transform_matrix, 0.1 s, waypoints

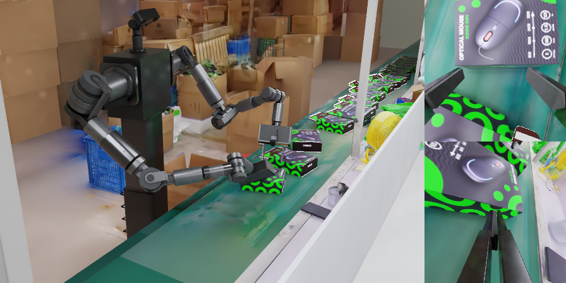R 559 44 72, 23 76 -61, 89 8 44, 0. L 543 250 92, 3 -46 -89, -100 -7 1, 80. Camera 951 -1672 888, -33 88 -34, 94 35 0
right matrix: -0.384 0.895 0.227 0.559 0.645 0.084 0.759 0.044 0.660 0.438 -0.610 0.072; gripper: 0.000
left matrix: 0.066 -0.997 0.027 0.543 -0.884 -0.071 -0.461 0.250 0.462 0.007 -0.887 0.092; gripper: 0.080

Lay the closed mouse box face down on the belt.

right matrix: -0.386 0.894 0.227 0.557 0.645 0.085 0.760 0.047 0.660 0.439 -0.609 0.070
left matrix: 0.060 -0.998 0.025 0.543 -0.883 -0.065 -0.464 0.250 0.465 0.006 -0.885 0.088; gripper: 0.040
